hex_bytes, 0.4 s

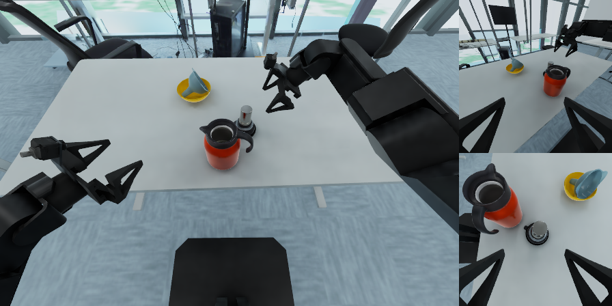R 129 393 436, -59 81 1, -1 -1 100, 100. L -232 330 187, 50 27 83, 86 0 -52, 99. Base. Camera 576, 1 86 50, 100 -1 0

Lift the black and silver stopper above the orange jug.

84C8D2BEE7408DB8F501D80080080080080080001C8008007FB
